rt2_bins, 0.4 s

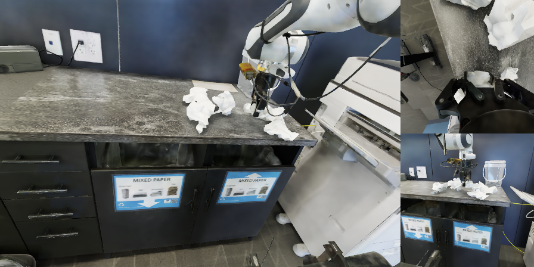R 721 -51 73, 0 0 -100, 98 -20 0, 58. Camera 35 376 408, 81 -25 -54, -19 -97 17

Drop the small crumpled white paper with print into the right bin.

0 102 140 146 147 124 110 199
